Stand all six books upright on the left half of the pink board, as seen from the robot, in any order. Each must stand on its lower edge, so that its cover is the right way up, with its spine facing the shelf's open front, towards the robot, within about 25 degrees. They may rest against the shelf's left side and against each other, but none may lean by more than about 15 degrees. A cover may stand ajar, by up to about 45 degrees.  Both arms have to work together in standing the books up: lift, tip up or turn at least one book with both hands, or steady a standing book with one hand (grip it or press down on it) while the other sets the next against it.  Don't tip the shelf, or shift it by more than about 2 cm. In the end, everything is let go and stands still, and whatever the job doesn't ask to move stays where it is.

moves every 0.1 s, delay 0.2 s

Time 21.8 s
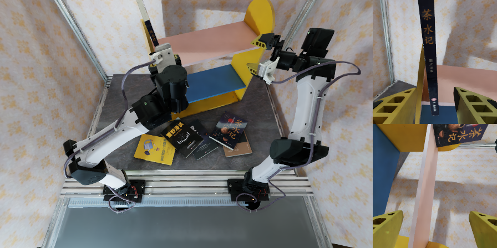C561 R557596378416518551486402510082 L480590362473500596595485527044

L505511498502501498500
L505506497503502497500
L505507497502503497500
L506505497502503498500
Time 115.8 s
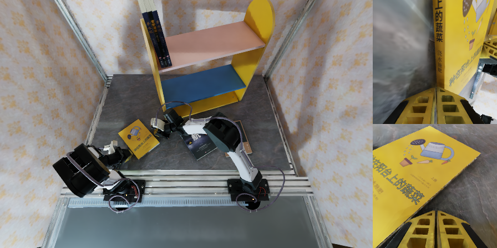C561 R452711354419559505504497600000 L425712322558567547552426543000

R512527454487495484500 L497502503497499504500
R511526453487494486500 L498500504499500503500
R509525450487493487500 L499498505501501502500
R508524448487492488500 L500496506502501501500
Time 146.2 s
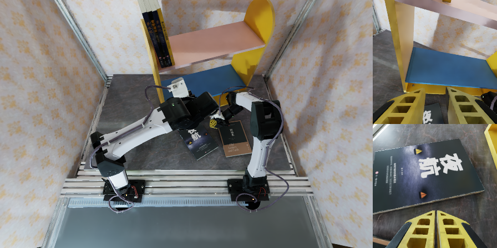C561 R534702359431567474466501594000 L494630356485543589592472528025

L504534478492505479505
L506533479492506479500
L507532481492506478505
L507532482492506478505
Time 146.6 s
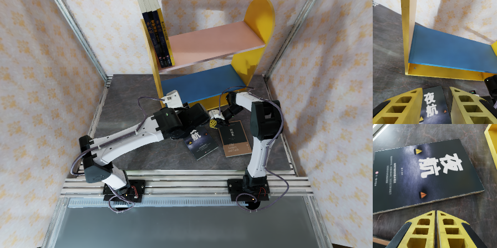C561 R534702359431567474466501594000 L492643350494555583590466529031

L507533483492506478500
L507520488495504481500
L508520489495504480505
L508522490494503479505
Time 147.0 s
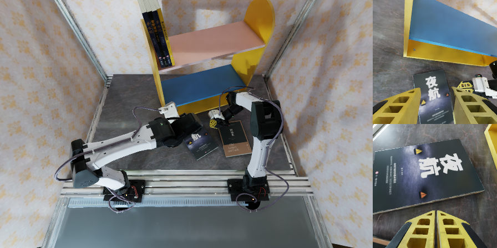C561 R534702359431567474466501594000 L492657344506564576587459528036

L504532488492504479500
L505521491494503482500
L507521492494504481505
L508522492493504479505
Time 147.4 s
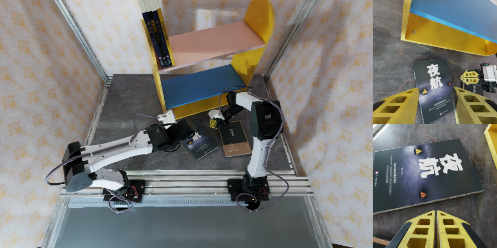C561 R534702359431567474466501594000 L492669340516571569584453528040

L505529490492505479500
L507532490490506478500
L511529491490506476500
L512523492491506476500
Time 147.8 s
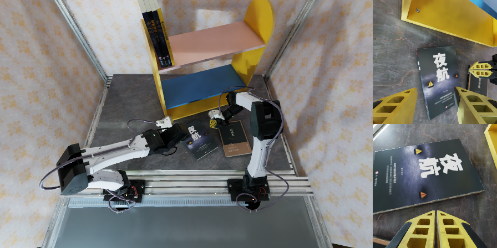C561 R534702359431567474466501594000 L490681337525576560580449531045

L514516493493506477500
L515509495494506478500
L514504497496505479500
L513503497497505482500
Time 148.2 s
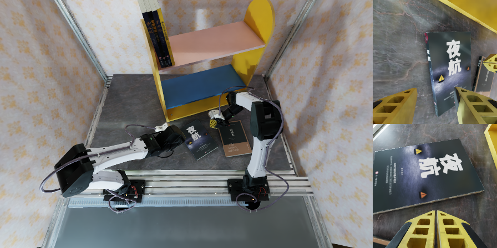C561 R534702359431568474466501594000 L490694335537579549574443535045

L511503496497504484500
L510501497498504487500
L508503498498503488500
L507505498497503489500
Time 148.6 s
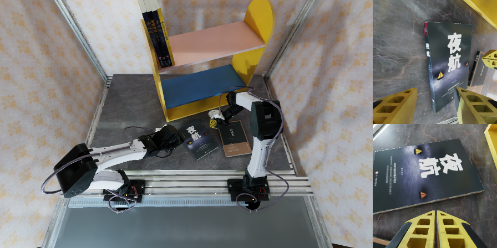C561 R534702359431568474466501594000 L491697334548577543568437536045

L505508497497503490500
L505508497496503491500
L505504497498503492500
L505501497499502493500
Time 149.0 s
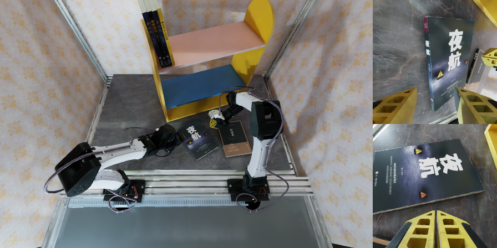C561 R534702359431568474466501594000 L492699334553575539565434538045

L504500497501502494500
L503500497501501495500
L502500497501501495500
L502500498501501496500
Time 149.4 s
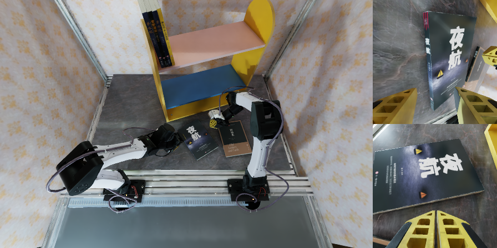C561 R534702359431568474466501594000 L492699334556574537564433538045

L502499498501501496500
L503496501501500497500
L502496501
L501497501
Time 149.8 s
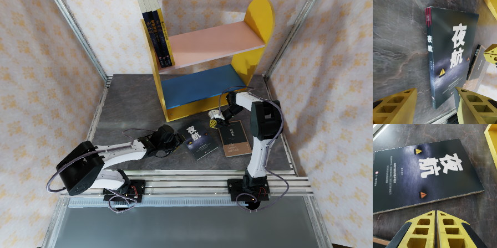C561 R534702359431568474466501594000 L493701333558573536563432538045

L500498500
hold
hold
hold
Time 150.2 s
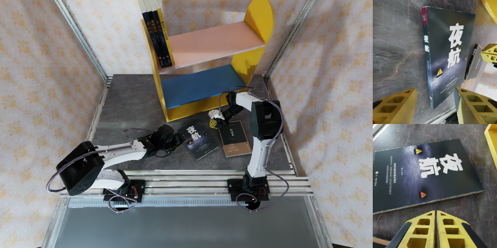C561 R534702359431568474466501594000 L493700334559572537562431537045

R500512500 L500513500500499500480
R500523500 L502527500500499500480
R500530499 L502535500500499500472
R500536496 L503536501500499500482
R500536495496500500500 L504524503502499499485
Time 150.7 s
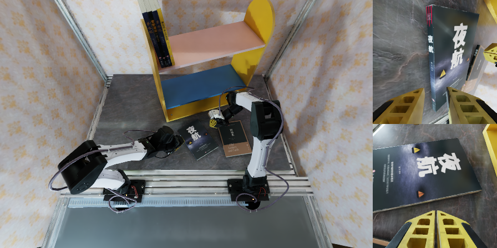C561 R534703360431568476466499594000 L493704333559572536562431538021

R500534495496500500500 L505515504503499498495
R501530494496501500500 L504511503503500498500
R501527493496500500500 L502513501
R500525493495500500500 L499516499
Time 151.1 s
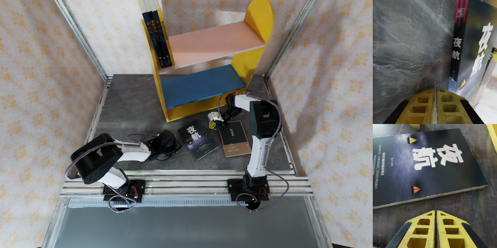C561 R534708360431568477466497594000 L492712333559572537561431539000

R500525493495500500500 L496518496
R500523492495500500500 L493521494498500504500
R500522492495500500500 L492523492497500506500
R499521490495500500500 L492525492497500507500
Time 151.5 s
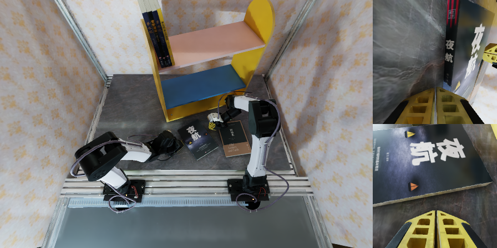C561 R534711361431568477466497594000 L494712334562568540557426536000

R498521489494500500500 L491527491496500508500
R497520488494501500500 L491527491495500508500
R497520487494501500500 L492528491495500509500
R495519486494501499500 L493527492494500510500
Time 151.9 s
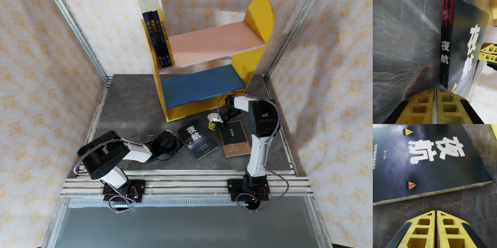C561 R533712361430568478466496594000 L495712335564565541554424535000

R495518486495500498500 L494527493494500510500
R491515477492498497500 L501518497493501512500
R488511468490496496500 L507509501492501513500
R490511470490496495500 L505509500492501512500
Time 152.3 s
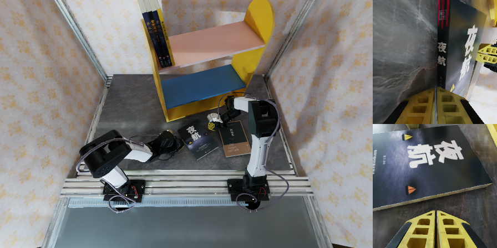C561 R532712360428566478468497595000 L496712336565564542553423535000

R491508470489496497500 L506502502497501507500
R489505469487497500500 L509495504501501502500
R487504466485497502500 L513489507503501499500
R487504466485497502500 L513489507504501499500
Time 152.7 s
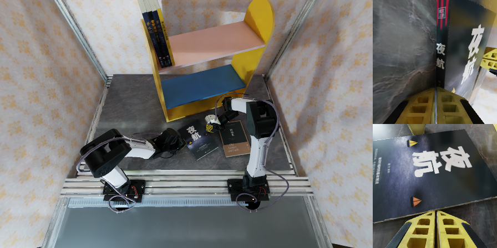C561 R529712357429566475466500594000 L498712337561569538558428538000

R488504466485497502500 L515485509505501498500
R488504467485497502500 L517482510506501497500
R488504467485497502500 L519480511506501496500
R488504467485497502500 L520478512507501495500
R488504466485497502500 L522476513508501494500
R488504467485497502500 L523473514508501493500
R488504467485497502500 L524471516509501492500
R488504466485497502500 L524471516509501492500
R488504467485497502500 L524471515509501493500
R488504467485497502500 L524471515509501492500
R488504467485497502500 L524471516509501492500
R488504467485497502500 L524471515509501492500
R488504466485497502500 L525471515509501492500
R488504467485497502500 L525471515509501492500
R488504467485497502500 L524471515509501492500
R486502467486497502500 L526459517513501487500
R485501467486497502500 L527448518518502481500
R483501464485497503500 L524444516520502477514
R481500462484497504500 L522440515522501474507
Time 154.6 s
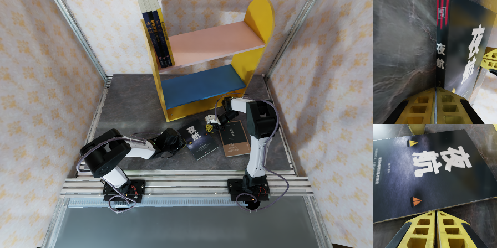C561 R529712357429566475466500594000 L498712337561570538558428538000

R481499463484497504500 L521437516523501473516
R481499463484497504500 L522438516522501473510
R482499465485497504500 L524434518523502472521
R482499464485497505500 L525434517522502473514
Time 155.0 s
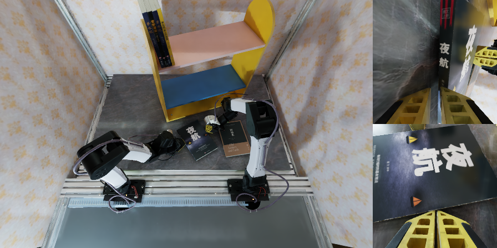C561 R529712356429566474466501594000 L496710335566562542552422533014

R483500466485497504500 L526433518521502474521
R484500467486498504500 L527435518519501476515
R485501468486498504500 L528435519519501477519
R485502469486498504500 L528436519518501478512
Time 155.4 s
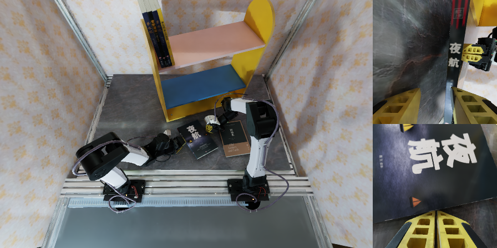C561 R529712356430566474466500594000 L496706335572552546544415528039

R486503471487498503500 L527443519515501481511
R488504473488498503500 L524454516510501487506
R492506477490498502500 L523466514506501492506
R497507483492499500500 L521475511503501495500
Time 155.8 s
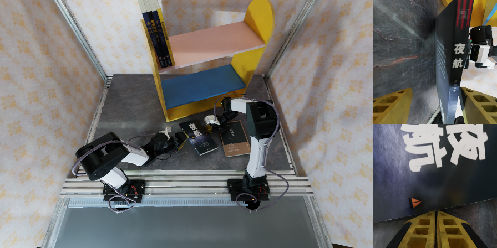C561 R528712356430567474465500594000 L500698338577539550533408520058

R500508486493500500500 L523477513502500497500
R502509488494500499500 L526478514501500498500
R502509490494500499500 L527478515501500499500
R503509492495500498500 L523487512499500502500
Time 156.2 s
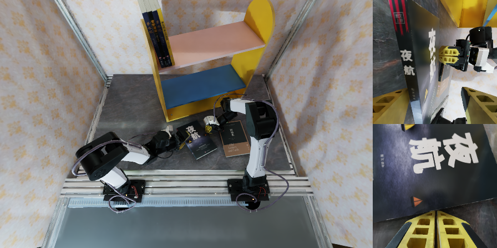C561 R528712355430566473465501594000 L502697340577541549534409523063

R503509492496500498500 L522483511500500501491
R503509493496500498500 L525473513504500497491
R503509493496500498500 L525467514506500495495
R504509493496500498500 L525458516508500492495
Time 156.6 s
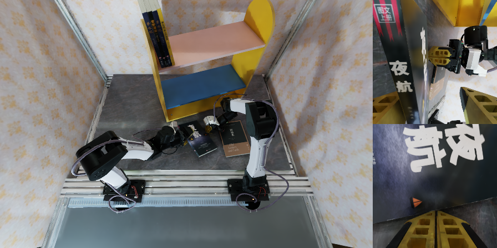C561 R528712355430566473465501594000 L507693343577541548534409523057

R504509494496500498500 L525454516509500491495
R503509494497500498500 L522458513508499492500
R503509494497500498500 L520465511506499494500
R504510495497500497500 L518472510505499497500
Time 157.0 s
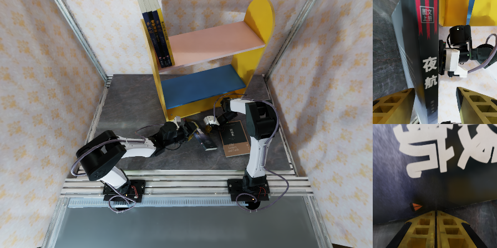C561 R528712355430566473465501594000 L512684346580533550528406518050

R504510495497500497500 L513485508501499502493
R504510495497500498500 L509498506497499507493
R504510495497500498500 L504511502494498512500
R504510495497500497500 L502518500492498514500
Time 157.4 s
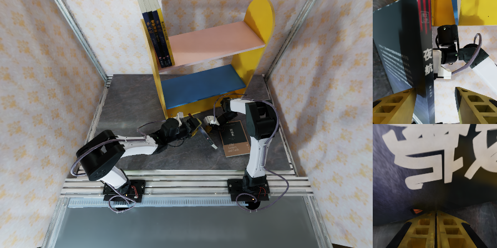C561 R528712355430566473465501594000 L516678348581530550526405516045

R504510495497500497500 L499519498492498515500
R504510495497500498500 L497518497492499516500
R504509495497500498500 L495516497493499516500
R503509495497500498500 L495514496493499516500
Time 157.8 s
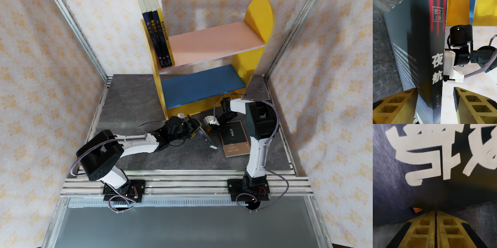C561 R528712355430566473465501594000 L515683348577543547535410524043

R503509495497500498500 L495512497494499516500
R503509495497500498500 L496510497494500516500
R503509495497500498500 L497509498495500516500
R503508495498500498500 L497510498495501516500
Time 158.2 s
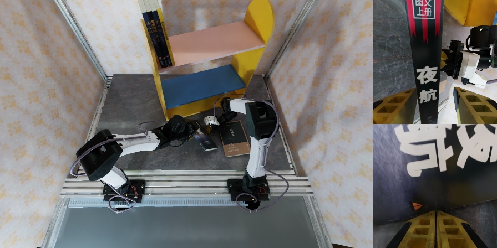C561 R528712355430566473465501594000 L513689346570557542547418534043

R509496502499500499500 L497512497496501515495
R515484509500501499500 L496516497496501514495
R514484509 L498515498498501512500
R517478513 L500510500499501509500
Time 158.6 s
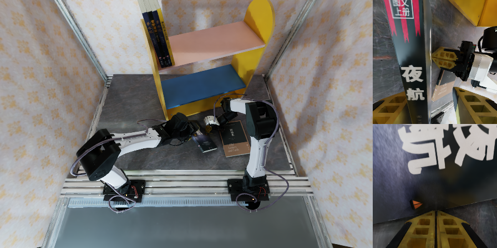C561 R529712355430567473465501594000 L511691345564567538555426539040

R515473513 L503505502501501507500
R515471513501499503500 L504501503502501505500
R513472511500499504500 L504501503503501505500
R507478504499498504500 L504501503503501504500
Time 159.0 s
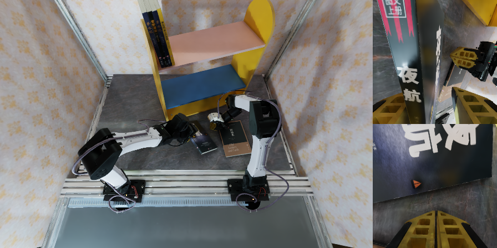C561 R536709360433570475467502594000 L510694344560572535559430541039

R500483500499498504500 L504501503502500504462
R497486498499498504500 L501501502501500503462
R496487499500499504500 L501500502501500501484
R495487501500499504500 L495509497498500503489
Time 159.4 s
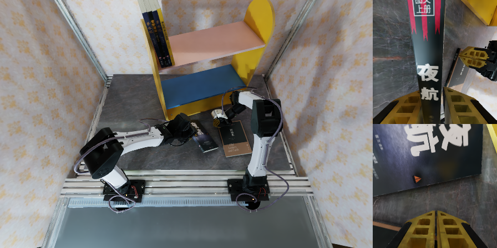C561 R539706362433569475467502594000 L511693345559572537561431539015

R495487502501500504500 L497506497499500502489
R495488502501500504500 L497506497499500502489
R496491501501500503500 L498502498
R496492501501501503500 L499498499
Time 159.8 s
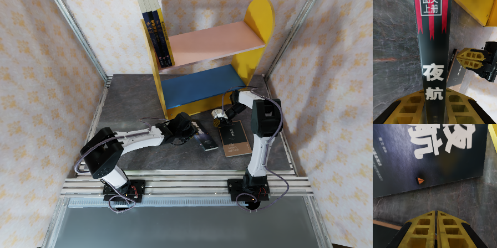C561 R539705361433569473466503594000 L512692346559572537561430538013

R496493502501501503500 L500495500
R497494502 L500494500
R498495502 L501492500
R499496502 L501489500
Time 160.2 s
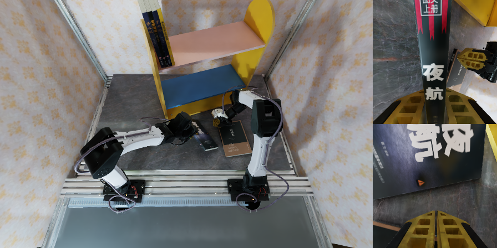C561 R539704361431568473466502594000 L512692345558573537561431539013

R500497501 L501487501
R500498501 L501484501
R500498500 L502485501
R500498501 L502485501
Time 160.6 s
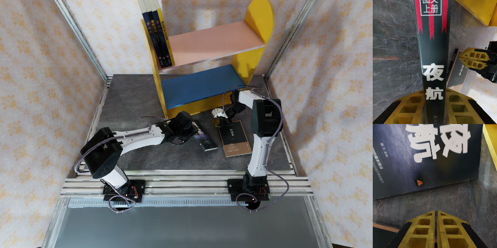C561 R538703361430567474466502594000 L511691345556574536563433540013

L503486502501500497490
R500498501 L503486502502500497490
L503486502502500497490
L503486502502500497490
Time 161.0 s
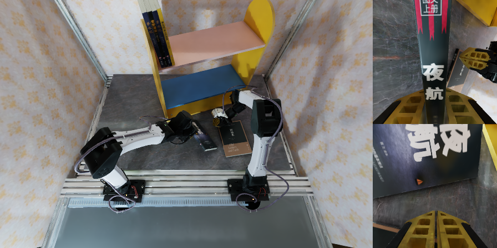C561 R538703361430567474466502594000 L511691345556575536564434540013

L503486502502500497490
L503486502502500497490
L503487502502500497490
L503487502502500496490
L504488502502500496490
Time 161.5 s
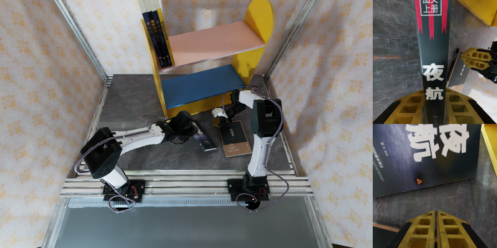C561 R538702361430567474466501594000 L511691345555576535564435540013

L504488503502500496490
L504491503502500496490
L504493503502500497490
L504495502
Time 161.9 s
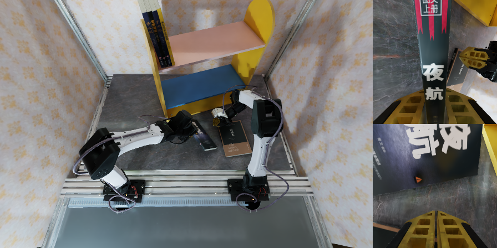C561 R538702361430567474466501594000 L511690345555575536564434540013

L504496502
L504496502
L504496502
L503496502
L502497501
L502499501
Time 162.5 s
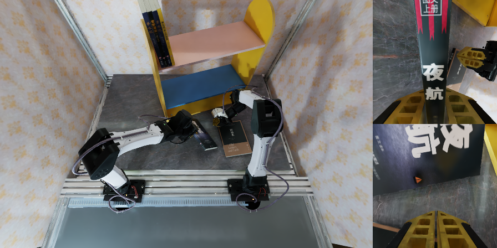C561 R538702361430567474466501594000 L511689345556574536563433539013

L501500500
hold
hold
hold
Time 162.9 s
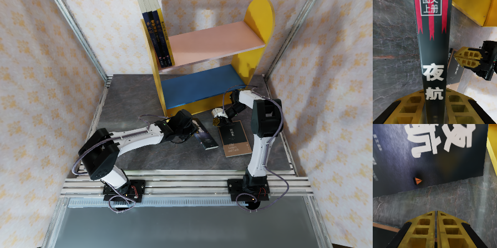C561 R538702361430567474466501594000 L512688346557573537562432539013

R502496500500504500500 L500495499503502501490
R504491499500508500500 L500489499506504502490
R517486497500514500500 L501476496513507504490
R531485494500520500500 L501466495519510505490
R528492496499518501500 L500471496517508506490
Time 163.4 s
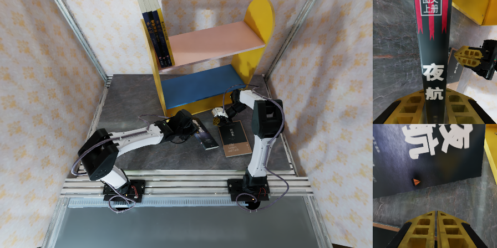C561 R539700361430568477469501595000 L512686345558572538563431536013

R531497496499517501500 L498470496517507507490
R531501495499515502500 L496471495517506510490
R529503492498513502500 L494476494516505511490
R533502493499513502500 L495471493516505511490
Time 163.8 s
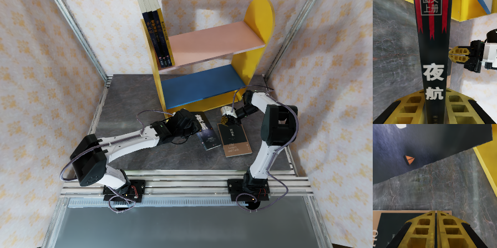C561 R549695360428569490487500599000 L515674343563564544564425517013

R533502493500512502500 L494468494517504512490
R532504490500511502500 L494468494517504512490
R532505489500510502500 L493465495518503512490
R531505489500509502500 L491464496518502513490
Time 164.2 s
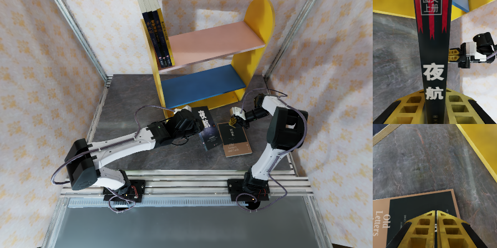C561 R561695358427568500502501600000 L517662340564559550568426500013

R531506488500509502500 L491463498518501513490
R521506488499506502500 L490475500513500512490
R520507486499506502500 L489476501513500512490
R521507486498507502500 L489475502514499513490
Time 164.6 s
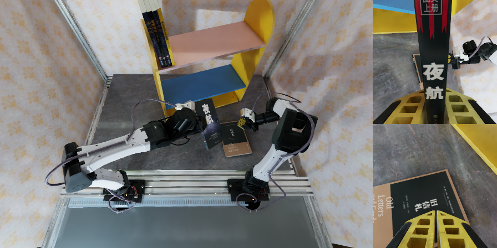C561 R573695357428568511514499599000 L518648337564552556570430484013

R527508485498510502500 L490468502515499513490
R522508486498508502500 L491472502513499511490
R519510487498509502500 L490472506513498511490
R517512488498509501500 L489474508514498513490
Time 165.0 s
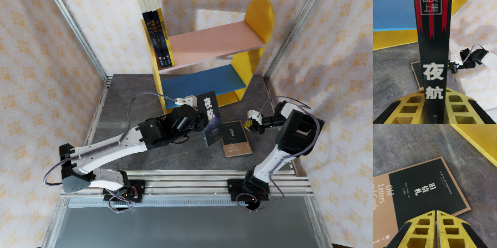C561 R581696356429568518524499597000 L518636336564547561572436474013

R521514488499512501500 L490470508515498514490
R518513492500510500500 L493477508513498512490
R512512495500509500500 L494480510512497513490
R506511498500508500500 L495485513512496515490
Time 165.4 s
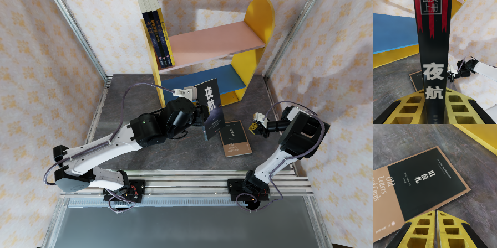C561 R588698352430567525534501594000 L516621337563539567573442465013

R504511498500509501500 L496481516513496516490
R503509499500508501500 L499490515510496515490
R502507500500506501500 L498491517510495515490
R501506500501504501500 L498492520511494516490
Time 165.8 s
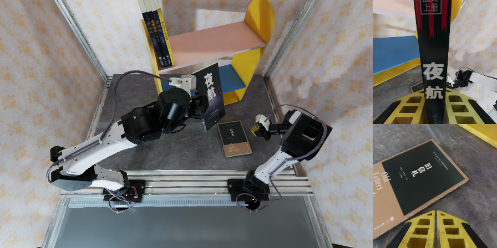C561 R591701351433568529540501591000 L515607338562531572575448458013

R500505499501503502500 L498486523512494516490
R499505498 L499492522510494515490
R499504499 L498490524510494515490
R499503499 L496491528511492516490
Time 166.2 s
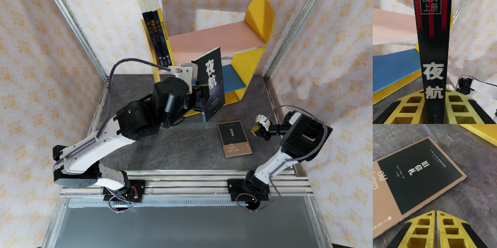C561 R591701352434568531543500590000 L514596340560524577577457453013

R499502500 L496487532512491516490
L498495528510492515490
L498494529510491515490
L499495529510491515490
